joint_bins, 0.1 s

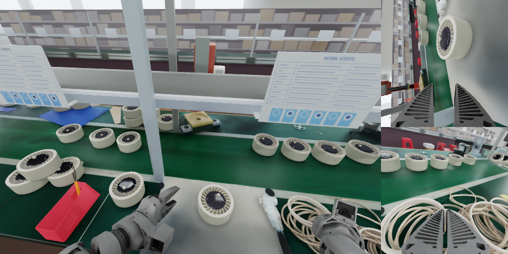R joints -119 10 10 -152 11 -48 -37, 154 -476 93, 53 -64 -56, -65 -73 21, 5. L joints 91 79 49 -151 52 44 -3, 230 80 110, 77 -44 -47, -41 23 -88, 49. Base. Camera -115 24 648, 84 -1 -55, 0 -100 1

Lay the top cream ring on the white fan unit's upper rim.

128 128 128 127 128 126 128 1 128 128 128 128 128 128 128 107 128 128 128
